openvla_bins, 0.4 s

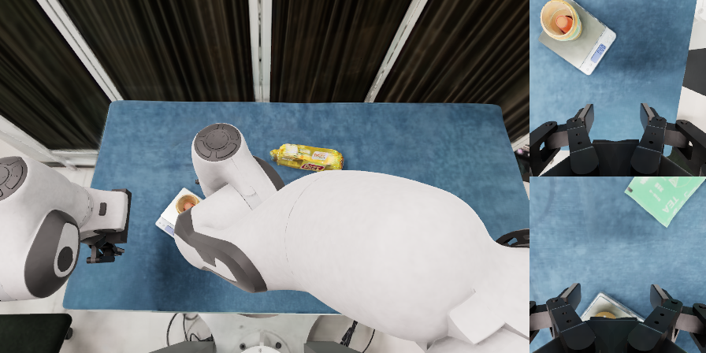R -85 73 780, -5 38 92, 3 93 -38, 78. L -310 126 702, 4 38 93, 5 92 -38, 54. Camera 851, 0 -38 -92

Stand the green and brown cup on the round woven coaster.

95 122 127 128 130 127 255 93 126 120 127 126 129 161
